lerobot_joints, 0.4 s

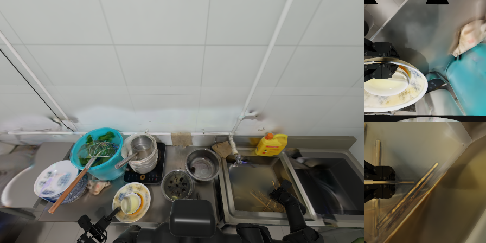R joints 1 -61 5 -63 -98 38 -29, 362 -676 -110, 26 -27 -93, -72 -70 0, 5. L joints 61 11 67 -129 106 61 9, 188 448 67, 68 -16 -71, 50 -61 62, 11. Camera -42 22 1163, 68 3 -73, 4 -100 0
{"right_j1.pos": 0.8, "right_j2.pos": -60.8, "right_j3.pos": 5.2, "right_j4.pos": -63.2, "right_j5.pos": -97.6, "right_j6.pos": 38.3, "right_j7.pos": -29.4, "right_grip.pos": 4, "left_j1.pos": 60.6, "left_j2.pos": 10.7, "left_j3.pos": 67.3, "left_j4.pos": -129.0, "left_j5.pos": 106.1, "left_j6.pos": 61.4, "left_j7.pos": 8.9, "left_grip.pos": 10}

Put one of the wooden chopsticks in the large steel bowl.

{"right_j1.pos": 16.9, "right_j2.pos": -65.3, "right_j3.pos": -7.2, "right_j4.pos": -76.3, "right_j5.pos": -108.2, "right_j6.pos": 37.0, "right_j7.pos": -36.4, "right_grip.pos": 0, "left_j1.pos": 59.8, "left_j2.pos": 13.8, "left_j3.pos": 66.1, "left_j4.pos": -123.5, "left_j5.pos": 105.4, "left_j6.pos": 62.1, "left_j7.pos": 5.9, "left_grip.pos": 0}
